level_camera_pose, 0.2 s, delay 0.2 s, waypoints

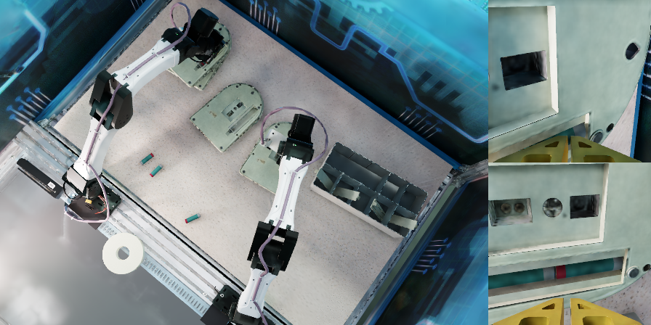R 155 1207 295, 12 97 21, 50 -24 83, 0. L -79 1198 652, 39 82 41, 58 -57 59, 0. Camera 1281, 0 98 22, 100 0 0
R539802324512597521550476583000 L480799413539582541558443559000

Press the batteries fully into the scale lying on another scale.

R539799323513597521550476583013 L478806410534587535561451562000
